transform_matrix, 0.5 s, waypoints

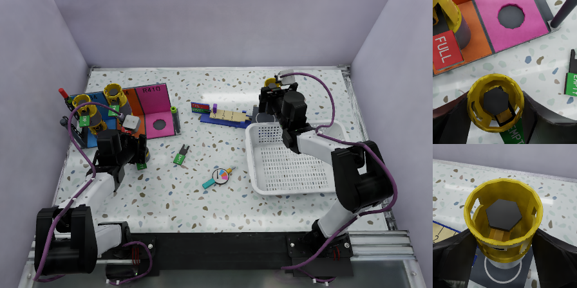R 476 -175 167, 96 18 -20, 19 -98 0, 62. L 320 285 77, 81 -18 -56, -21 -98 1, 56. Camera -165 19 967, 49 -1 -87, -1 -100 0
right matrix: 0.200 0.185 0.962 0.476 0.036 -0.983 0.181 -0.175 0.979 -0.001 -0.204 0.167; gripper: 0.062
left matrix: 0.546 -0.210 0.811 0.320 -0.113 -0.978 -0.177 0.285 0.830 0.005 -0.558 0.077; gripper: 0.056

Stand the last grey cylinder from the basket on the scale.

right matrix: 0.185 0.183 0.966 0.472 0.030 -0.983 0.180 -0.175 0.982 -0.004 -0.188 0.127; gripper: 0.045
left matrix: 0.553 -0.210 0.806 0.320 -0.114 -0.978 -0.177 0.285 0.825 0.006 -0.565 0.073; gripper: 0.076
